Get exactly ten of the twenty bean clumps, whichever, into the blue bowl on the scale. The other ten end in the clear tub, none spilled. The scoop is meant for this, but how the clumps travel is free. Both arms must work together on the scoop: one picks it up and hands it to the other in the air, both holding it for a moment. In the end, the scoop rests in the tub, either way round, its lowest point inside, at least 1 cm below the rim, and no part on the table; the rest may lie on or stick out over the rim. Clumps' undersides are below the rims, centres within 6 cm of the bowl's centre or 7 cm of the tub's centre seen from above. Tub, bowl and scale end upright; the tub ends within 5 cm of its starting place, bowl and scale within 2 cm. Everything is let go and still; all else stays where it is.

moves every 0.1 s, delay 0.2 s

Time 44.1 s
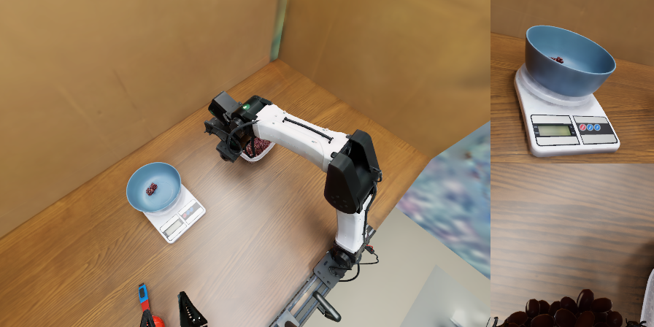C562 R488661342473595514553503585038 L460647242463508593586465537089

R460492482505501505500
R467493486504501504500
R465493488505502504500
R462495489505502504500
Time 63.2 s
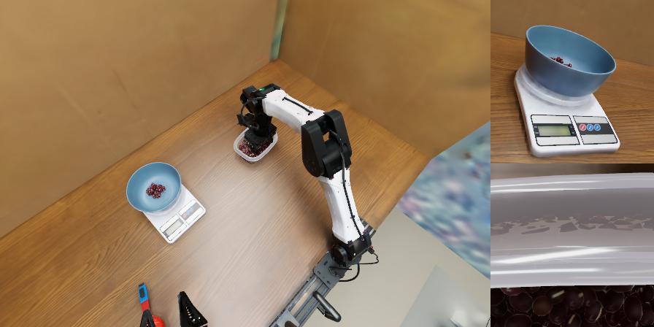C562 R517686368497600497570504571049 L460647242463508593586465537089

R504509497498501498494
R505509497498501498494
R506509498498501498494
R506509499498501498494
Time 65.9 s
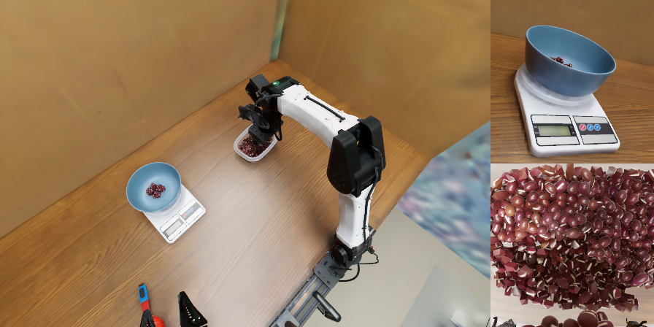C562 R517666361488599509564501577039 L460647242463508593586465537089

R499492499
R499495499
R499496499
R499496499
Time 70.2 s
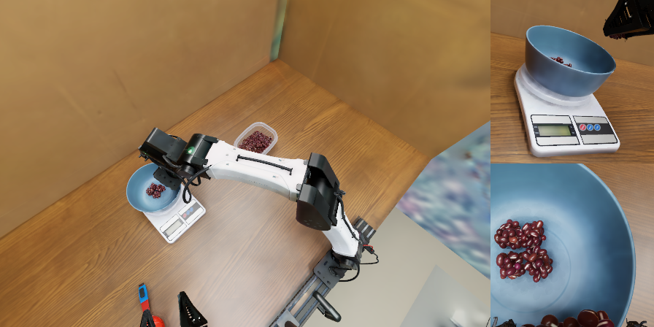C562 R445653322449582524544502590039 L460647242463508593586465537089

R462520496504504504500
R472533498503504501500
R481540505502504499500
R489542512501505498500
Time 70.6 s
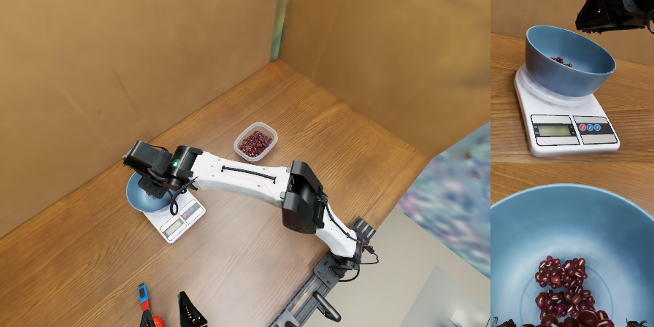C562 R434655318444579525543501590039 L460647242463508593586465537089

R495538512500505496500
R497539512500505495500
R497538513500505496500
R495537513500505496500
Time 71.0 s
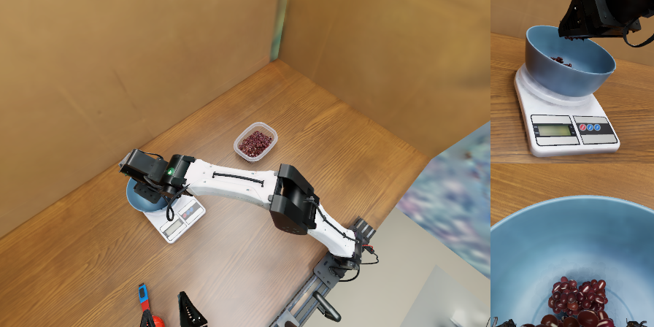C562 R430661318443578525542501591039 L460647242463508593586465537089

R497534513500505496500
R497531513500505497500
R495525514501505498500
R494523514501505498500
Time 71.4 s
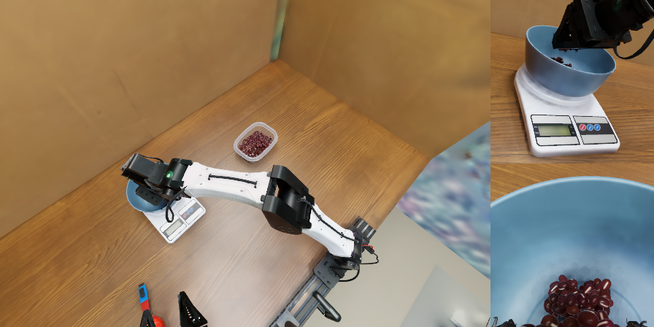C562 R429667318444579525542501591039 L460647242463508593586465537089

R494525515501505498500
R493523515501505499500
R493518515501505499500
R493513514501505500500
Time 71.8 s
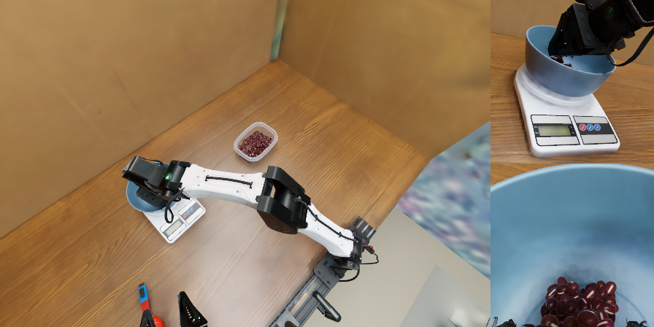C562 R428671318445580525542501591039 L460647242463508593586465537089

R495511513501505500500
R497512512501505499500
R497512512501505499500
R497512513501505499500
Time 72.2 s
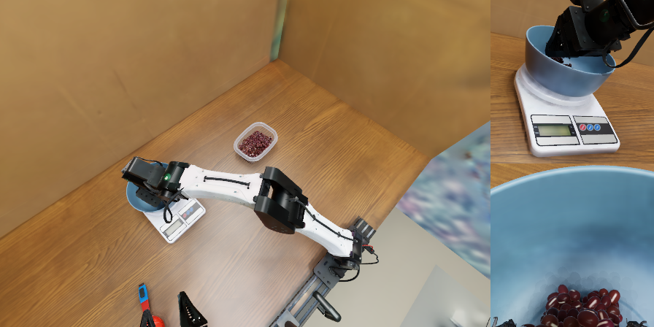C562 R427672319445580525542501591039 L460647242463508593586465537089

R498513513501505499500
R499514513501505499500
R499515512501505499500
R499515512501505499500
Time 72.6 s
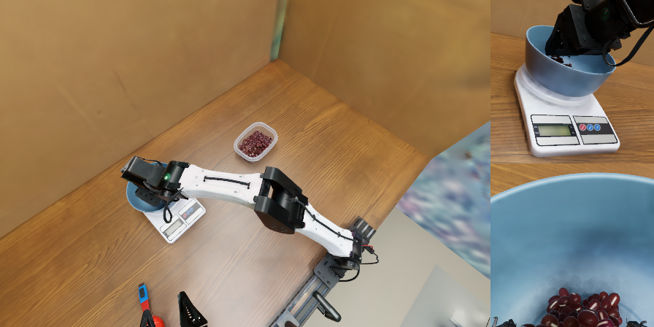C562 R427671319444579525542501591039 L460647242463508593586465537089

R499515512501505498500
R500516512501505498500
R500515512501505498500
R500515513501505498500
R500516513501505498500
R500515512501505498500
R500516512501505498500
R500515512501505498500
R500516512501505498500
R500515513501505498500
R500515513501505498500
R500515512501505498500
R500515512501505498500
R500516512501505498500
R500515513501505498500
R500515513501505498500
R500515512501505498514
R500515512501505498511
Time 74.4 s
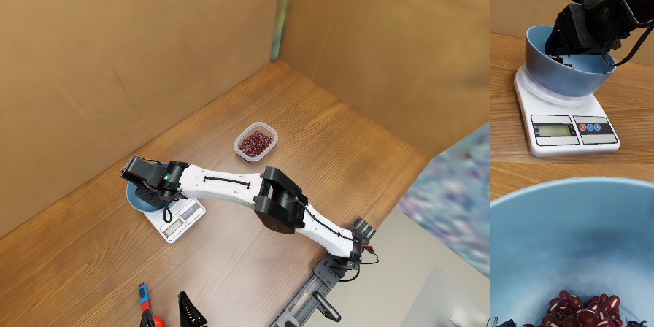C562 R426671319444579525542501591039 L460647242463508593586465537089

R500516512501505498505
R500515512501505498500
R500515512501505498500
R500515513501505498500
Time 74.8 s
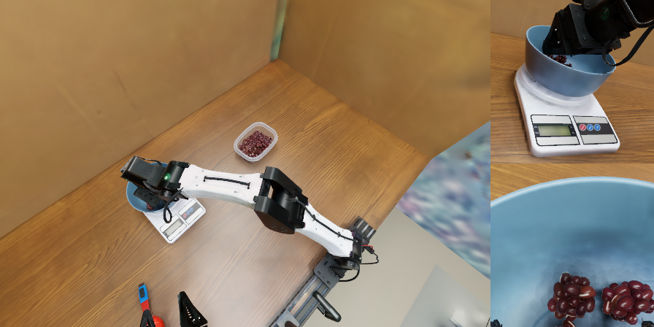C562 R426671319444579525542501591050 L460647242463508593586465537089

R509494508501505498500
R518473503501505499500
R527455509501506499500
R529436515502506502500
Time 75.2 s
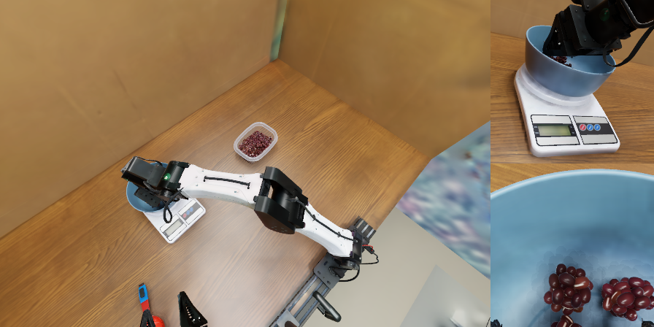C562 R428671318446580525542501591050 L460647242463508593586465537089

R531450524501507502500
R535476532500507499500
R542502536497507494500
R533514527497505493500
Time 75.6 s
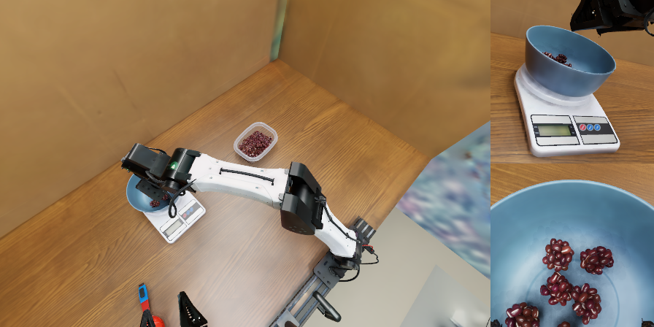C562 R438652320445579527545501589050 L460647242463508593586465537089

R531512523497503494500
R533506523497503495500
R538501525497503495500
R530499524499503497500
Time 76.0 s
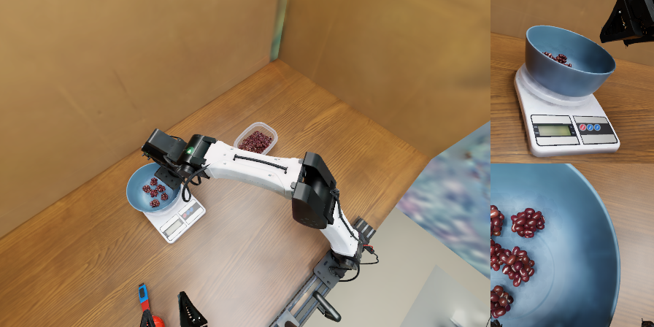C562 R448657326453584526549501587050 L460647242463508593586465537089

R530501523499503496500
R533504522498502495500
R539506525497503494500
R532504523498503496500
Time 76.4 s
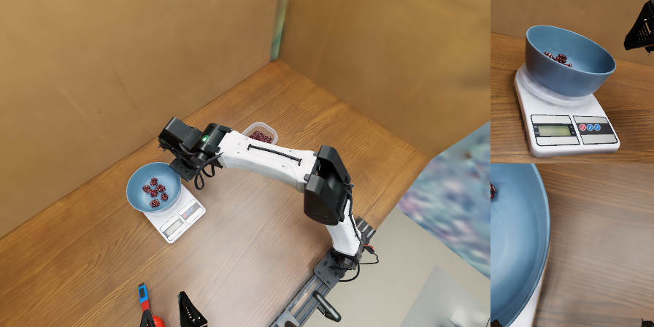C562 R458657332457587525551501586050 L460647242463508593586465537089

R531503523498502496500
R534504522497502495500
R540505525496502494500
R531504521498502496500
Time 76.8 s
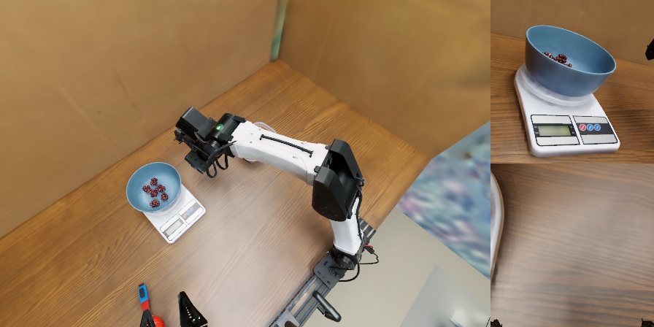C562 R470658339462590522553501585050 L460647242463508593586465537089

R531504521498502496500
R534504520497502495500
R539505524497502495500
R531504521498502496500
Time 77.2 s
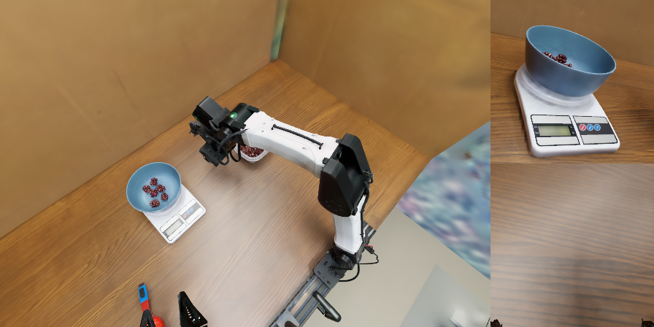C562 R480659344467592520555502583050 L460647242463508593586465537089

R532504520498502496500
R534505520497501495500
R540506523497502494500
R532504520498502496500
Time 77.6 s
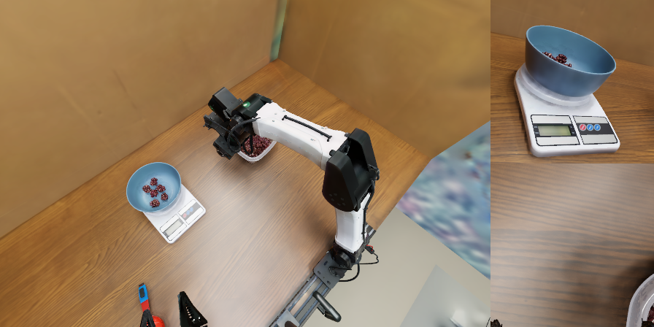C562 R491660350472594518557502582050 L460647242463508593586465537089

R531504520498502496500
R533505520497501495500
R537505524497502495500
R529503523498502497500
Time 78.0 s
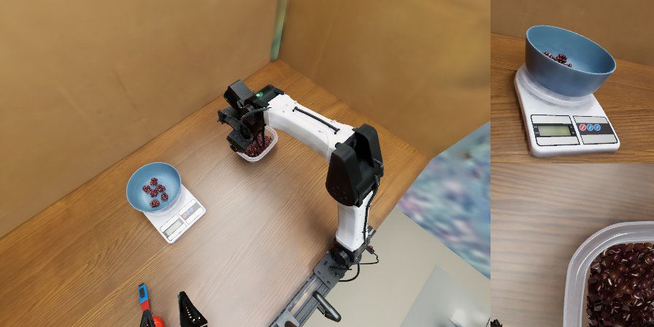C562 R502661355477596515559502581050 L460647242463508593586465537089

R523503522499501497500
R519503520499501497500
R518505520499501497500
R517508519498501497500
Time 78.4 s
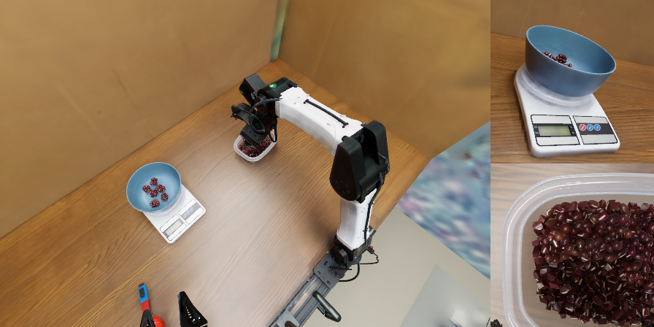C562 R511661359481597513560501580050 L460647242463508593586465537089

R515510517498501497500
R512511516498501497500
R510511514498501498500
R510510514498502498500
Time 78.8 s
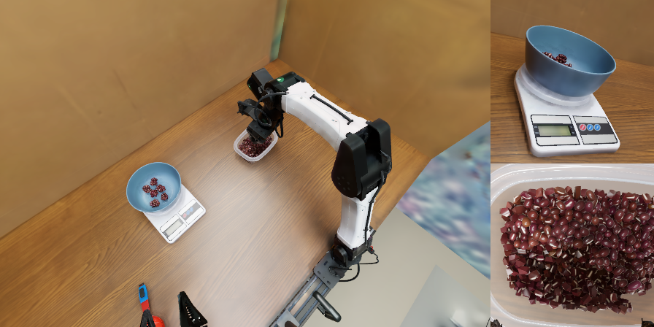C562 R515660362482598513561500580050 L460647242463508593586465537089

R510510514498502497500
R511510514497502497500
R509510513498502498500
R507510512498502498500
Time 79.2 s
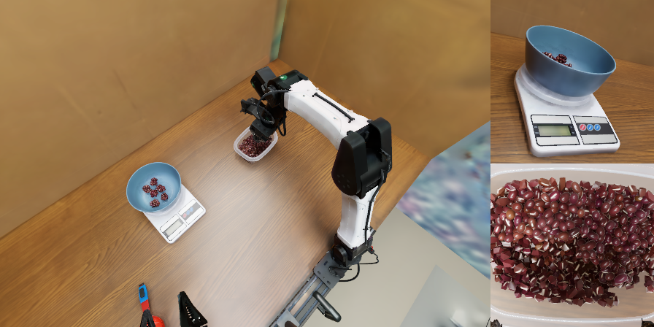C562 R518661363484598512561500579050 L460647242463508593586465537089

R504510510
R503510510
R503510510
R503510509
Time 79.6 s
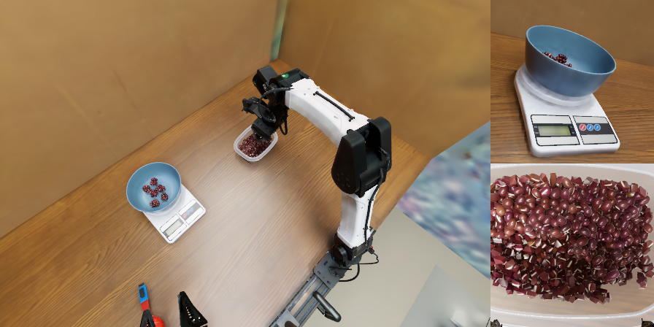C562 R519661364484598512561500579050 L460647242463508593586465537089

R503510509
R503510509
R503510509
R503510509
R504509507
R503505505
R502500503
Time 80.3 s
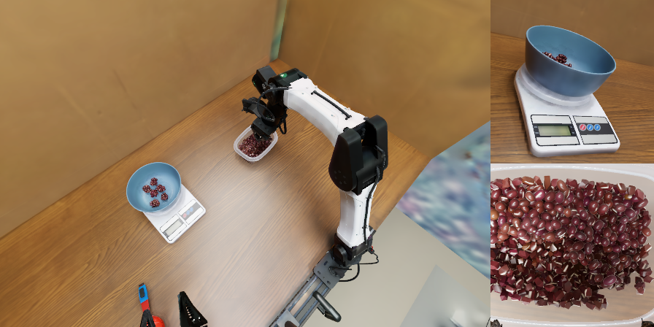C562 R519663365485598511562501579050 L460647242463508593586465537089

R500499503
R501500502
R501500502
hold
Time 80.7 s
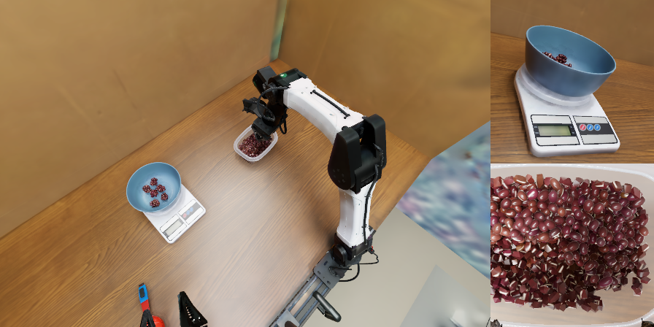C562 R520663366485598510562501578050 L460647242463508593586465537089

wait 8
R491511499495502500495
R482521498491503500495
R477528497489504500494
R480521495491504501495
R480515493494503503500
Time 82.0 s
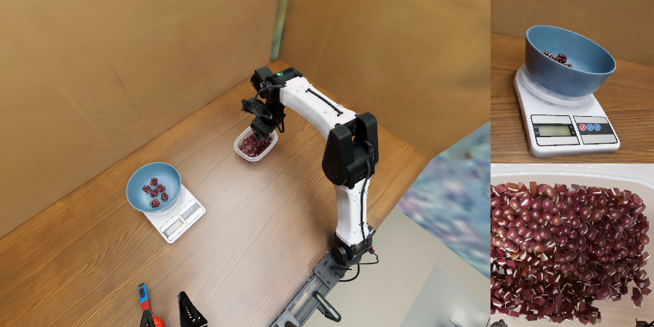C562 R519667367487599506563504577045 L460647242463508593586465537089

R481511493496502503500
R483512493496502503500
R484513493496502502500
R484512494497502502500
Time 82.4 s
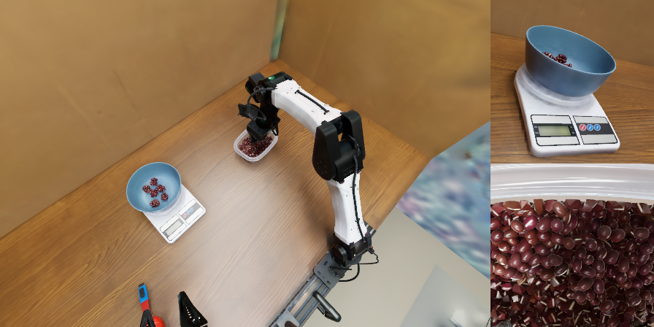C562 R515674367488599499565509575042 L460647242463508593586465537089

R484509495498501503500
R485508496499501503500
R486507495498501503500
R486509494498501502500
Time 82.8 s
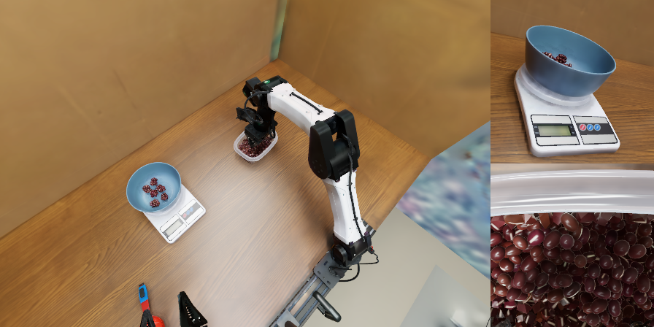C562 R514677367488599497566511574042 L460647242463508593586465537089

R487509494498501502500
R487505494
R489502494
R490502494
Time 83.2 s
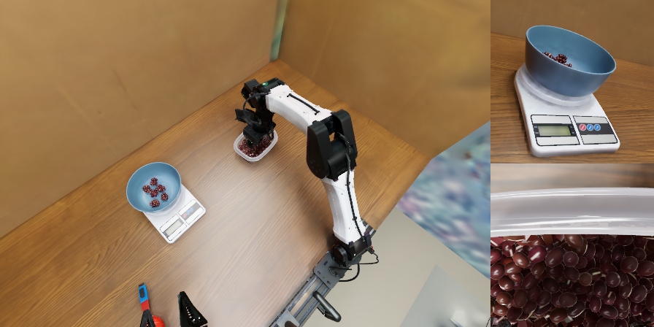C562 R513679367487599496566511574042 L460647242463508593586465537089

R490502494
R490502494
R490502494
R490502494
R490502494
R490502494
R490502494
R492502494
R496502496
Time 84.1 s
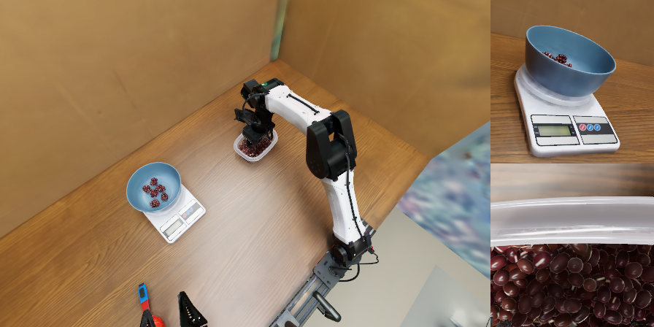C562 R512679367486599497567512574042 L460647242463508593586465537089

R499502497
R501502498
R501502498
R501502498
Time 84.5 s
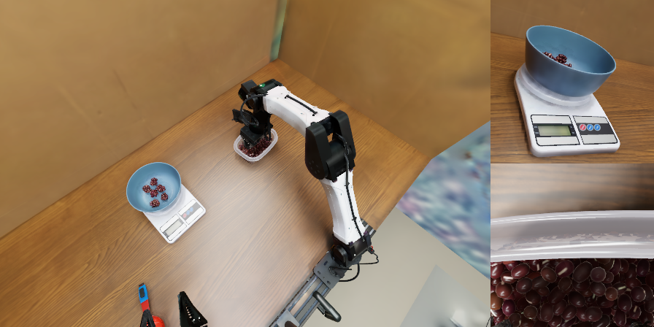C562 R510679366485599496567513573042 L460647242463508593586465537089

R501502499
R501502499
R501502499
R501502499
R501502498
R501502498
R501502499
R501502498
R501502498
R503504497
R504506495
R504511494
R502512495
R500511496
R501512496
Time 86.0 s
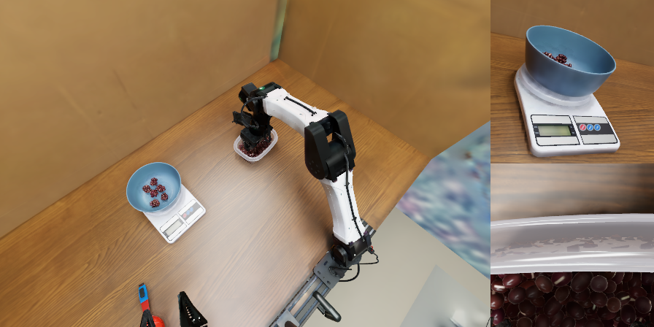C562 R510682365484599496566513573042 L460647242463508593586465537089

R502513496
R502513496
R500513496
R499515497
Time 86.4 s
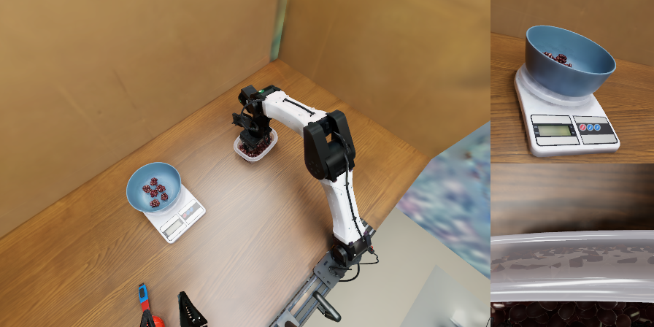C562 R509684365484599497566513573041 L460647242463508593586465537089

R499515497
R500512496
R501511496
R501510496
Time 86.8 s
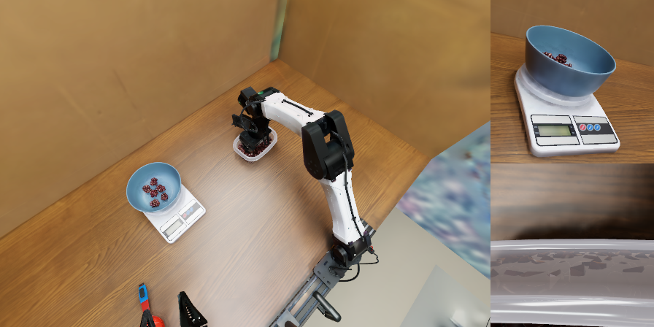C562 R509686366484599497567513573041 L460647242463508593586465537089

R501510496
R501510496
R501510496
R501510496
R501509496
R501509496
R501509496
R501509496498500498495
R501509496498500498495
R501509497499500498494
